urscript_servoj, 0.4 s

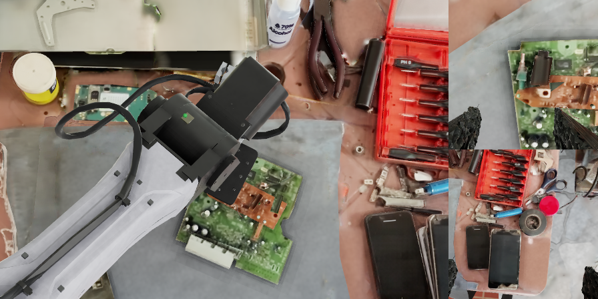R joints -14 76 99 -85 -6 -11, 267 -357 305, 46 -1 -89, -3 -100 0, 94. L joints -42 119 101 -58 -4 -14, 350 15 89, 22 -10 -97, -47 -88 -1, 54. Camera 129 60 872, 29 -8 -95, -2 -100 8
servoj([-0.2467, 1.3281, 1.7226, -1.4903, -0.0972, -0.1979]) # right
rq_move(0) # right
servoj([-0.7273, 2.0820, 1.7570, -1.0055, -0.0688, -0.2433]) # left
rq_move(108) # left

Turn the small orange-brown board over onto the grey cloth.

servoj([-0.7362, 2.1275, 1.8103, -1.0054, -0.0515, -0.2474]) # left
rq_move(109) # left
